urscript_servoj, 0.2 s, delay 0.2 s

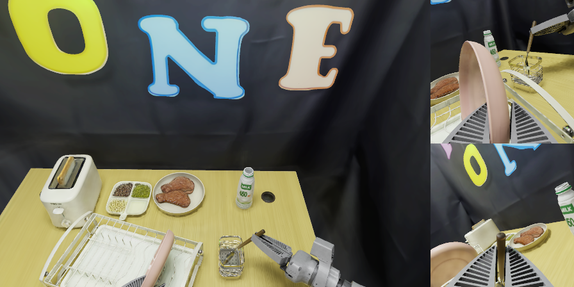R joints -77 -35 14 -103 52 -18 54, 458 -178 180, 61 79 -6, 66 -55 -50, 11. L joints 107 24 -11 -136 -1 2 -32, 346 112 130, 71 -61 -37, -69 -69 -20, 29. Camera 0 -22 963, 75 -3 -66, -1 -100 3
servoj([-1.3493, -0.6105, 0.2463, -1.7891, 0.9126, -0.3135, 0.9445]) # right
rq_move(231) # right
servoj([1.8709, 0.4139, -0.1987, -2.3776, -0.0204, 0.0271, -0.5536]) # left
rq_move(193) # left

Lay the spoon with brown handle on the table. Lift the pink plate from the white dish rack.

servoj([-1.4887, -0.6000, 0.5537, -2.1381, 1.3501, -0.7973, 0.4933]) # right
rq_move(255) # right
servoj([1.8353, 0.4033, -0.2482, -2.3026, -0.1943, 0.0027, -0.6493]) # left
rq_move(255) # left
